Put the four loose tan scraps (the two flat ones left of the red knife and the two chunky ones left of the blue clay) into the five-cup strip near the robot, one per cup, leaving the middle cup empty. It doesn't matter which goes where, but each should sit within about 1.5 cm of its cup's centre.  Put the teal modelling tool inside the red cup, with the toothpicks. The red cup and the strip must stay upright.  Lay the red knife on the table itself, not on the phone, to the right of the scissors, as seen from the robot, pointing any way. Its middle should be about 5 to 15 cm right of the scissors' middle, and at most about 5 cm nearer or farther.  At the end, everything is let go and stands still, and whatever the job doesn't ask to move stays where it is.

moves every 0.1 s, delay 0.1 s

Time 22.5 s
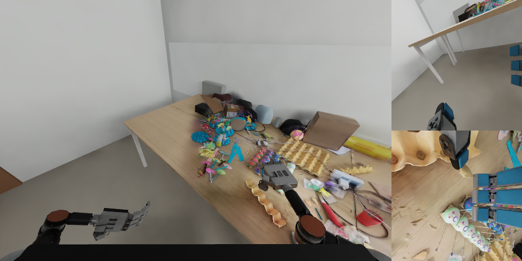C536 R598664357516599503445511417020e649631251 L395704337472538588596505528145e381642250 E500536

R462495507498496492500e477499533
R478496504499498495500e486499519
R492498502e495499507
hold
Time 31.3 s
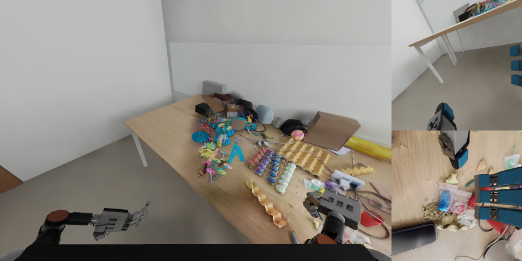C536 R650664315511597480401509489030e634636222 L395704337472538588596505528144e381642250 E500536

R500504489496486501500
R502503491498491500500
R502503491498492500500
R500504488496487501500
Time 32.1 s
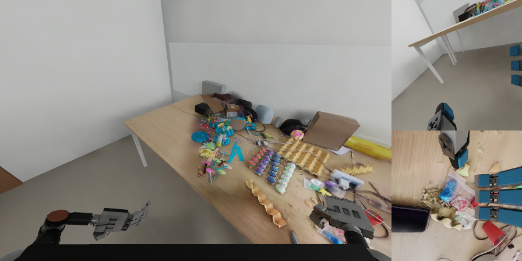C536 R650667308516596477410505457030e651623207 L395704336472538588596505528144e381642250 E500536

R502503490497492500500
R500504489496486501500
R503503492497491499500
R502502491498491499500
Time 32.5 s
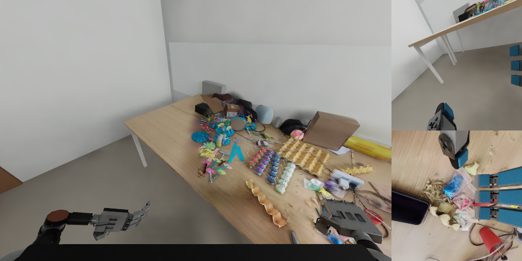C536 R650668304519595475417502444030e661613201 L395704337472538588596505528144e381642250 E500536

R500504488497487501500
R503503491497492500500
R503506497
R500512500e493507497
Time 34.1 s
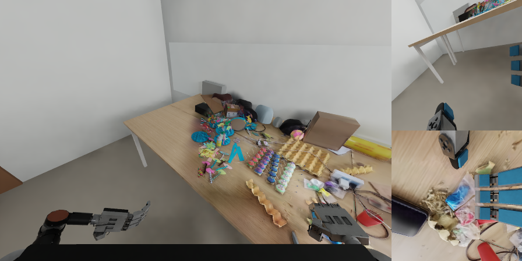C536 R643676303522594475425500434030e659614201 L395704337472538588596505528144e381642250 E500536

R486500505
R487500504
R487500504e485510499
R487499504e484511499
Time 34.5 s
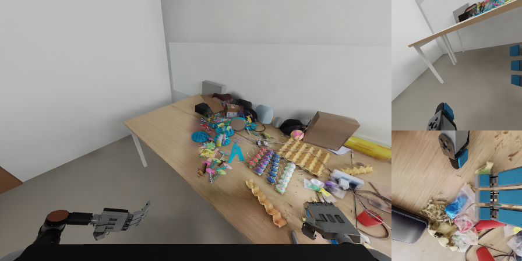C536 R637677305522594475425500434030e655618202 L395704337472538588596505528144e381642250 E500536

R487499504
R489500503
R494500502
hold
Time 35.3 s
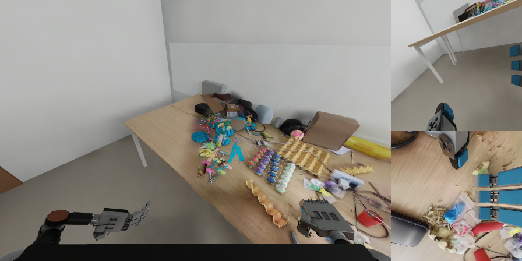C536 R633674306522594475425500434030e650621202 L395704337472538588596505528144e381642250 E500536

R500490500
R498494505501501502500
R497495509502501503500e492506501
R497496510503501504500e491506500
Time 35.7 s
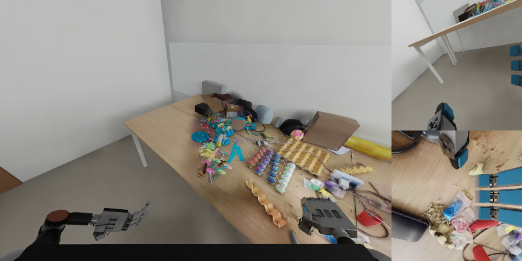C536 R632671307520595476425499434030e650621202 L395704337472538588596505528144e381642250 E500536

R498497509502502504500
R498496508502502503500
R497496507502501503500
R498498505
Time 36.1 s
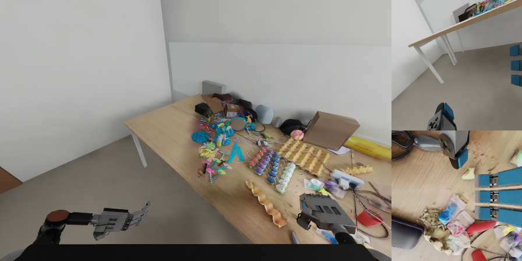C536 R631669311515597478423497436030e647624203 L395704337472538588596505528144e381642250 E500536

R499497505501501502500
R499497506501501502500
R498498505501501502500
R498498504
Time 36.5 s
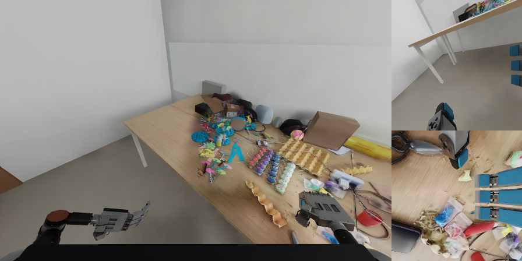C536 R631668313512597480423496437030e647625204 L395704337472538588596505528144e381642250 E500536

R499498504501501501500
R499498504501501502500e493503499
R499498503
R499499503501500501500
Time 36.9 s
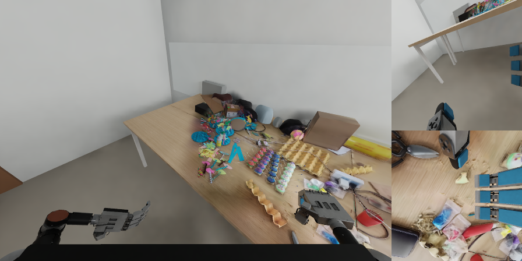C536 R630667315509598481422495438030e645626205 L395704337472538588596505528144e381642250 E500536

R499499503
R500499502501501501500
R499499502
R499499502
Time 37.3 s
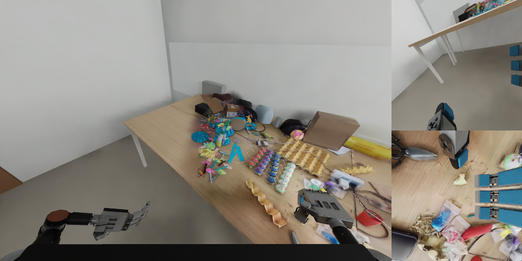C536 R630667316508598482422495438031e644626205 L395704337472538588596505528144e381642250 E500536

R499499502500500501500
R499499502
R500498503501500501500
R500498503e493502498
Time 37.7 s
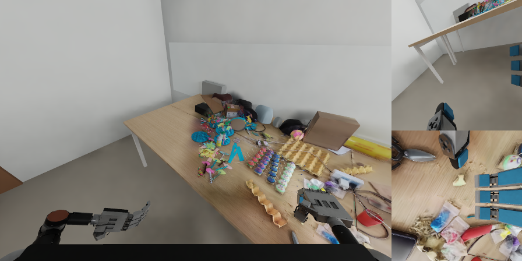C536 R630667317506598482422494438031e644627206 L395704337472538588596505528144e381642250 E500536

R500499502e492503498
R499500501500501502500
R499499502
R499499502
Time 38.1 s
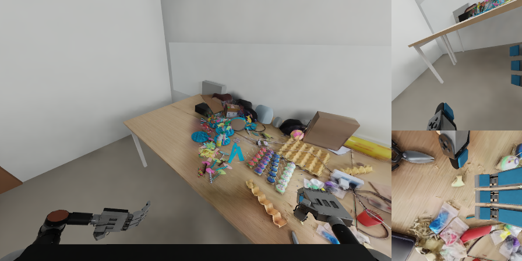C536 R629666318505598483421493439031e642628205 L395704337472538588596505528144e381642250 E500536

hold
hold
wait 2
R503504498501502500500
R506509496501503500500
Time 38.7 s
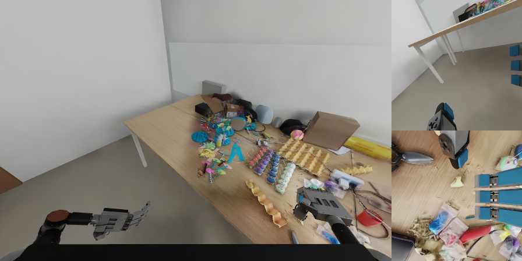C536 R629666318504599483421493439031e642628206 L395704336472538588596505528144e381642250 E500536

R508512495500503500500
R508512496500503500500
R506509496
R503510498
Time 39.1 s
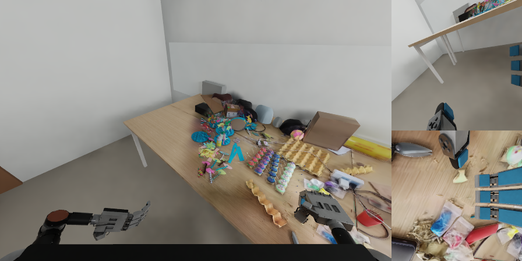C536 R632671316503599484418493443031e641627204 L395704337472538588596505528144e381642250 E500536

R501513499
R501514500
R501508500
R500503500
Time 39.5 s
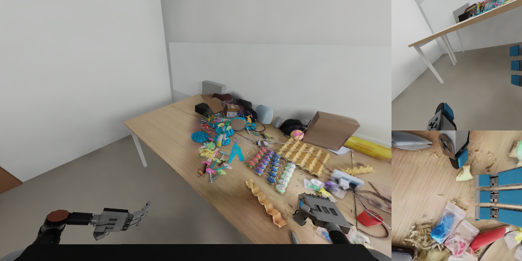C536 R633676316503599484418493443031e642627204 L395704337472538588596505528144e381642250 E500536

hold
R501502501
R501504502
R501505502
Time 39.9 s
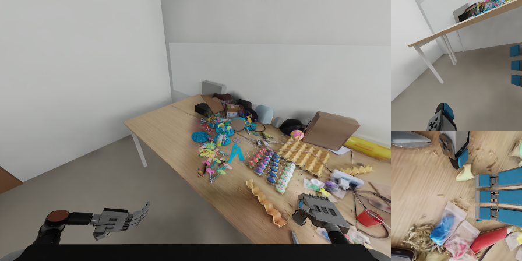C536 R633677316503599484418493443031e642627204 L395704337472538588596505528144e381642250 E500536

R501505501
R500502500
Re495501499
R500501499500501500487
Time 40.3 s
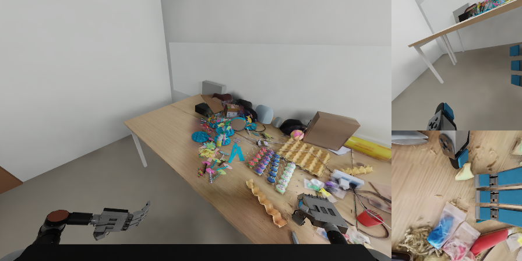C536 R633678317504599484418494443030e642627205 L395704336472538588596505528144e381642250 E500536

R500501500500501500487
hold
hold
hold
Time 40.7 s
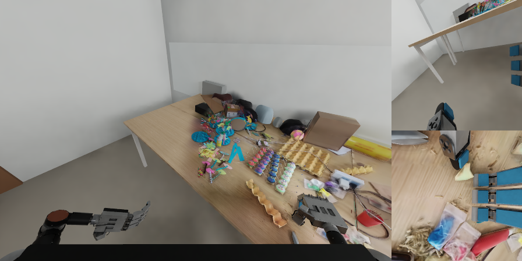C536 R633679317504599484418494443019e641628204 L395704337472538588596505528144e381642250 E500536

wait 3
R500494500
R500488500
R500489500
R500489500
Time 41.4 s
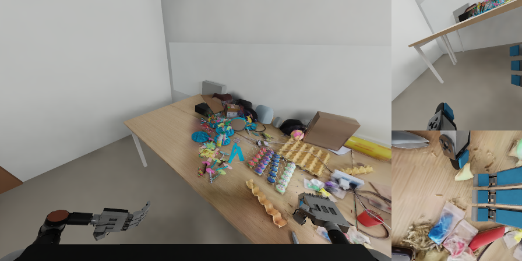C536 R633676317504599484418494443019e640628204 L395704337472538588596505528144e381642250 E500536

R500487500
R499486500
R499486500
R499486500
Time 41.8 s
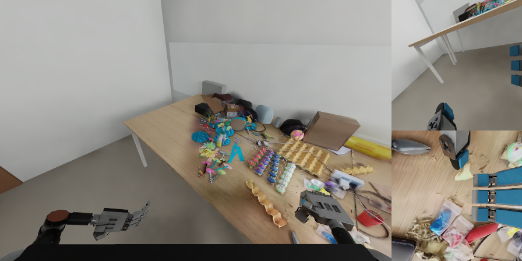C536 R633670317504599484418494443018e640628204 L395704337472538588596505528144e381642250 E500536

R499486500
R500486500
R500487500
R499493500
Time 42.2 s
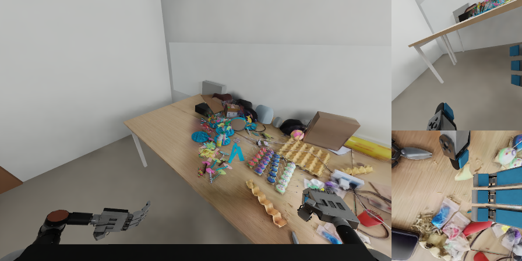C536 R633664316504599484418494443018e640628204 L395704337472538588596505528144e381642250 E500536

R499498500
hold
hold
R489504509500500499500e490509511
R461507531501500495500e466526537
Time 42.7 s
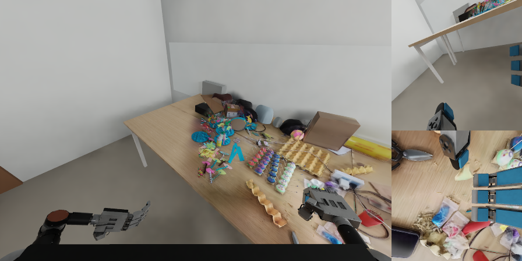C536 R632664317504599484418494443018e638629206 L395704337472538588596505528144e381642250 E500536

R436499549503498492500e449533557
R443490542504497494500e458521548
R473492519503499498500e482507521
R494498504
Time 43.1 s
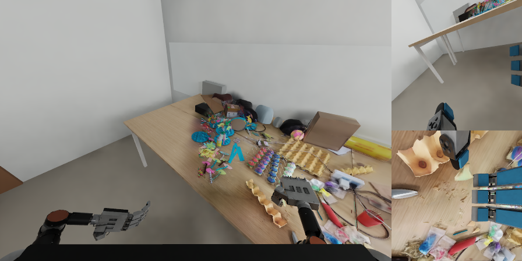C536 R612663332514598487419504442018e623638222 L395704336472538588596505528144e381642250 E500536

hold
hold
hold
R494501505e496501506
R479504517500499498500e485504521
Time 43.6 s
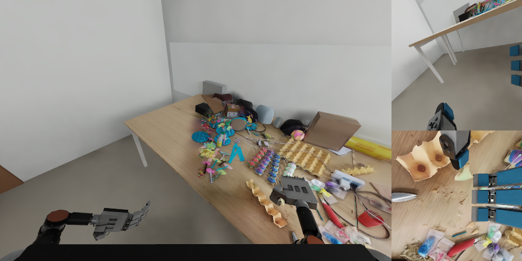C536 R611663333514598488419504442018e621639225 L395704337472538588596505528144e381642250 E500536

R462504529501499496500e473506536
R454499536502499494500e467503543
R456493534503498494500e469500541
R470492523503498496500e480498526
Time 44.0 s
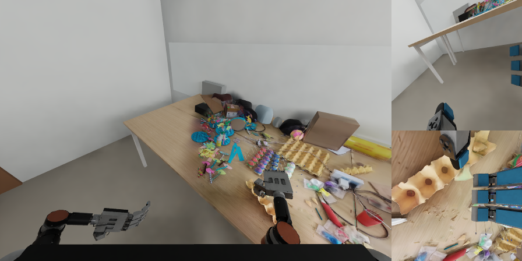C536 R596664345521597489420511441018e612640237 L395704336472538588596505528145e381642250 E500536

R488496509e492499511
R498499501
hold
hold
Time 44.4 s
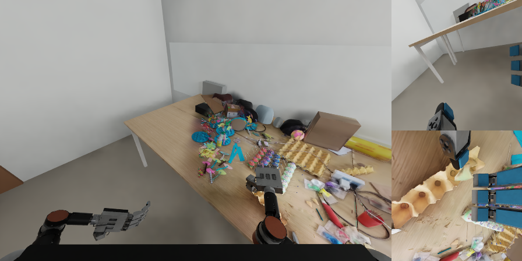C536 R591663349523597492421514440018e608640243 L395704336472538588596505528145e381642250 E500536

hold
R500504500
R501508500
R501509500
R501508500e510500509
R501507500e512500510
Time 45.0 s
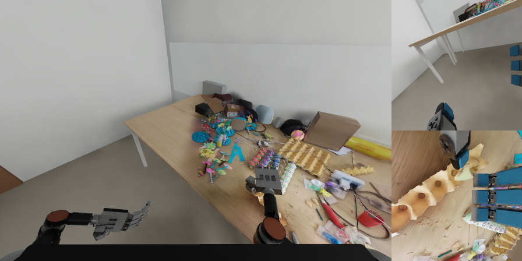C536 R591666349523597492421513440018e609640243 L395704337472538588596505528145e381642250 E500536

R501505501
R500503501
hold
R500499500500500500513
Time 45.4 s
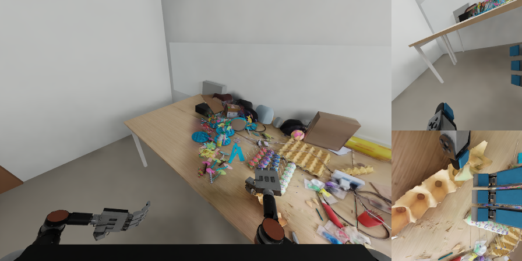C536 R591668349523597492421514440018e612640245 L395704336472538588596505528145e381642250 E500536

R500499500500500500513
R500500500500500500506
hold
hold
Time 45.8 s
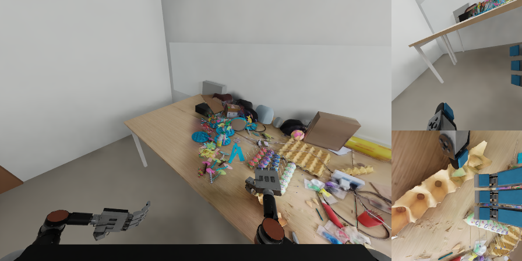C536 R591668349523597492421514440028e612640245 L395704336472538588596505528145e381642250 E500536

hold
R500494500
R500488500
R500486500e504499508
R500489500500500500485e506499510
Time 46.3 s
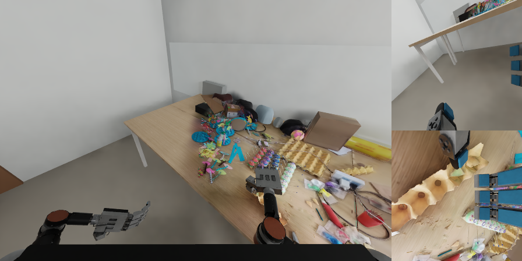C536 R591665349523597491421514440029e611640245 L395704337472538588596505528145e381642250 E500536

R500491501500500500485
R500495501
hold
hold
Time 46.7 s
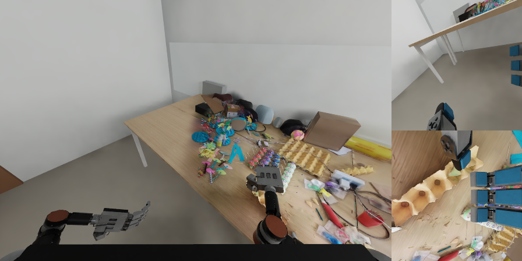C536 R591662349523597491421513440013e613640248 L395704336472538588596505528145e381642250 E500536

hold
R501500500e501500500
R504500502502501500500e504500499
R509499504504501500500e507500499
R514499505505501499500e512500498
R518499506506501499500e515500498
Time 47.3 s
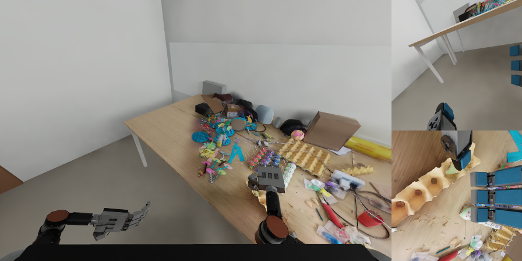C536 R594661350523597495420516442013e615640247 L395704337472538588596505528145e381642250 E500536

R520498507507500499500e518500497
R523497508509500498500e522499497
R525496509510500498500e524498497
R526495509510498498500e526497496
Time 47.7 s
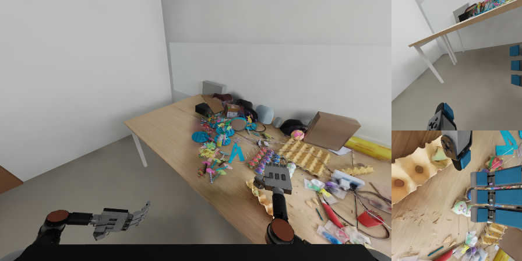C536 R602660354524597508420524444013e623639246 L395704337472538588596505528145e381642250 E500536

R527494508511497498500e529495495
R528493507511496497500e530494495
R526493507510494497500e531492494
R525494505509493497500e532490494
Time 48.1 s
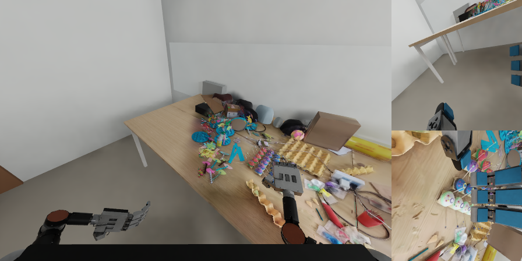C536 R613656358525593526424535445013e636637244 L395704337472538588596505528145e381642250 E500536

R524495503509491496500e533488493
R522496501507490496500e533486493
R522498498505489496500e533484493
R520500496504488496500e532482492
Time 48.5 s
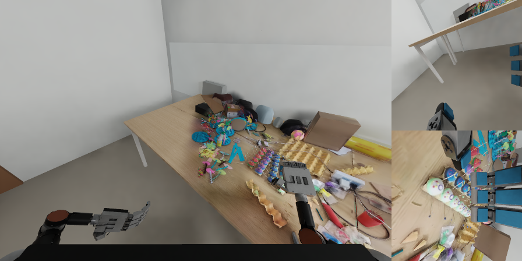C536 R622654359523588541435545439013e650632241 L395704337472538588596505528145e381642250 E500536

R521503493502487495500e531480492
R520505491500487495500e531478492
R521508489498487496500e529477493
R521510486496487496500e527476492
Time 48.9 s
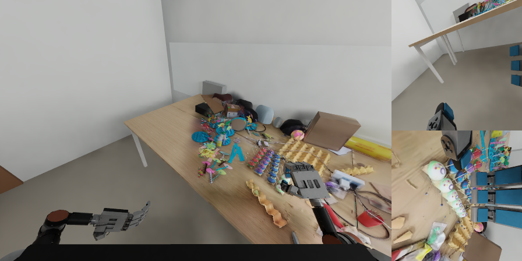C536 R629655356518586547451550428014e663623238 L395704337472538588596505528145e381642250 E500536

R524511484495488495500e525475492
R524512482493489496500e523474493
R526513481492490496500e521474494
R527512480492491496500e519475494
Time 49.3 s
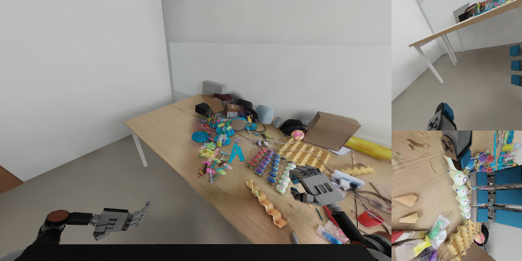C536 R638661349513590542468544416014e674612235 L395704337472538588596505528145e381642250 E500536

R527511481491493496500e516476494
R527510481490494497500e515477495
R527509481491495497500e513477495
R526507482492496497500e511480496
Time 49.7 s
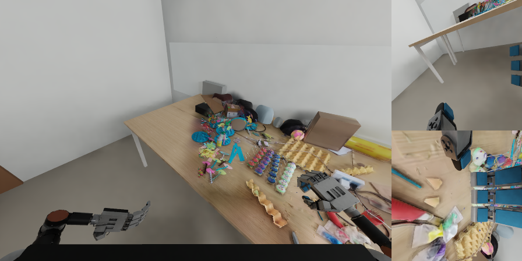C536 R649665340513594531479533408014e681602232 L395704337472538588596505528145e381642250 E500536

R523506484492497497500e509482496
R520504487493498498500e507485497
R516502489495499498500e505487498
R512501492496499498500e504491498
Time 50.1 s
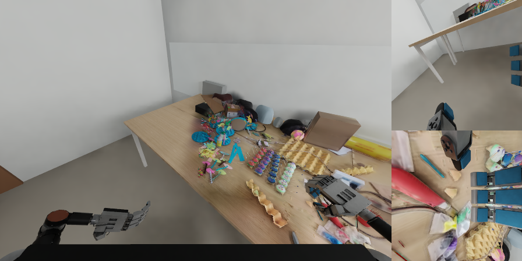C536 R658668334515597521484523404014e684595231 L395704337472538588596505528144e381642250 E500536

R506501495e502495499
R503500499e501498500
hold
hold
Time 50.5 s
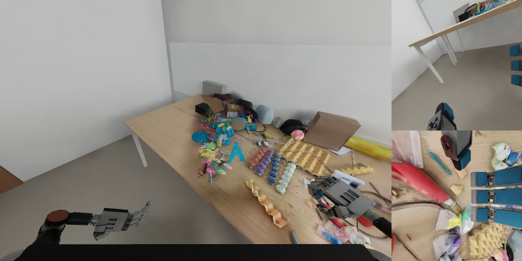C536 R660668332516597518485521403014e685593231 L395704337472538588596505528145e381642250 E500536

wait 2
R503506499
R506511499
R506512499
R505512499
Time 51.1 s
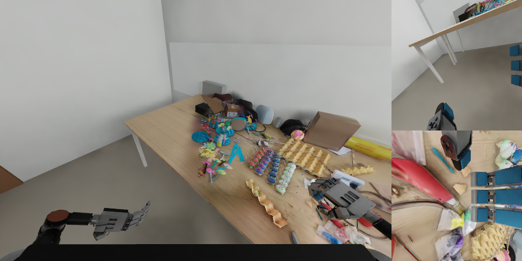C536 R662671332516597518485521403014e684595231 L395704337472538588596505528144e381642250 E500536

R505513499
R506512499
R505509499
R502508500e499502507
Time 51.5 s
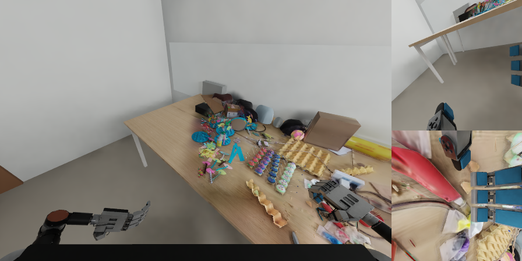C536 R665676331516597518485521403014e683599233 L395704337472538588596505528144e381642250 E500536

R500509500e499502508
R495505496500504500500
R489502494500508500500
R486502491499509501500
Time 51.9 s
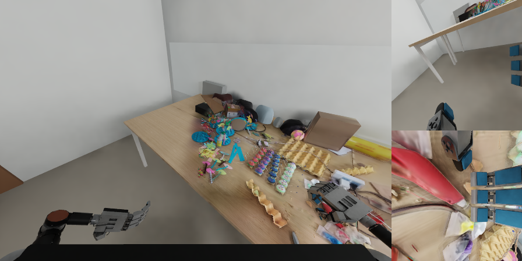C536 R664678331517597518481522404013e682600233 L395704337472538588596505528144e381642250 E500536

R487501491499507501500
R488501491499505501500
R488501492498505501500
R487501492498505502500
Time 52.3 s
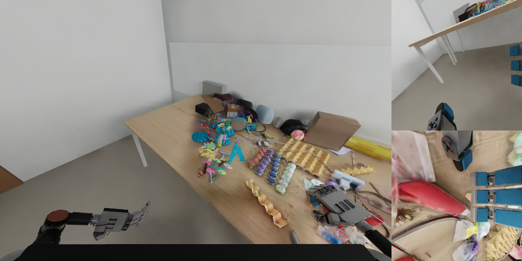C536 R659678327518597515471520407013e681600227 L395704337472538588596505528144e381642250 E500536

R487501492498505501500
R487502491498505501500
R488501492499504502500
R489501492499503501500
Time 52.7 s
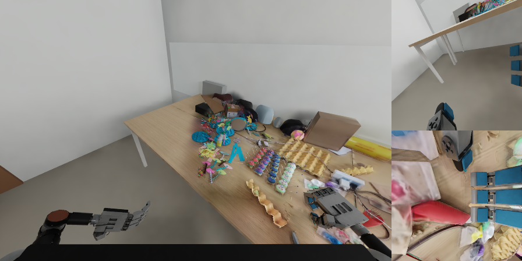C536 R654679324518598512463518409013e680600222 L395704337472538588596505528144e381642250 E500536

R489501491498502501500
R489501490498502501500
R489501489499502501500
R489501489499502501500
